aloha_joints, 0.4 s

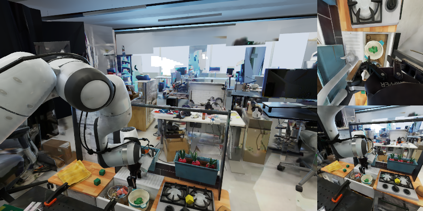R joints -31 48 16 -116 -48 166 -70, 578 -105 205, 13 -4 -99, -99 -10 -13, 67. Camera -38 -477 840, 90 36 -26, 37 -93 0
[-0.546, 0.832, 0.276, -2.022, -0.842, 2.894, -1.230, 0.75]

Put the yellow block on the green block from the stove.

[-0.331, 0.827, -0.081, -1.914, -1.153, 2.948, -1.080, 0.75]
